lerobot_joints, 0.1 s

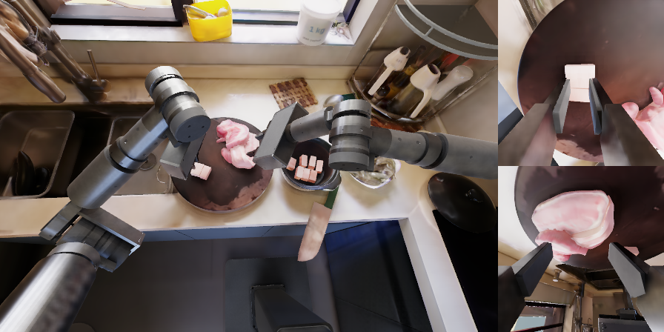R joints -10 101 4 -69 -113 -63 18, 539 116 128, 28 45 -85, -89 45 -6, 52. L joints -135 -80 138 -100 -42 122 -132, 502 291 102, 2 5 -100, 95 -30 1, 17. Camera 249 172 654, 40 -6 -92, -4 -100 5
{"right_j1.pos": -9.8, "right_j2.pos": 100.7, "right_j3.pos": 3.9, "right_j4.pos": -68.9, "right_j5.pos": -113.3, "right_j6.pos": -62.6, "right_j7.pos": 17.8, "right_grip.pos": 65, "left_j1.pos": -135.0, "left_j2.pos": -80.1, "left_j3.pos": 138.4, "left_j4.pos": -100.5, "left_j5.pos": -41.7, "left_j6.pos": 121.6, "left_j7.pos": -131.5, "left_grip.pos": 21}

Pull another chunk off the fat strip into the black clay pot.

{"right_j1.pos": -13.3, "right_j2.pos": 104.3, "right_j3.pos": -1.8, "right_j4.pos": -66.9, "right_j5.pos": -119.9, "right_j6.pos": -51.2, "right_j7.pos": 24.0, "right_grip.pos": 65, "left_j1.pos": -135.0, "left_j2.pos": -80.1, "left_j3.pos": 138.4, "left_j4.pos": -100.5, "left_j5.pos": -41.7, "left_j6.pos": 121.6, "left_j7.pos": -131.5, "left_grip.pos": 20}
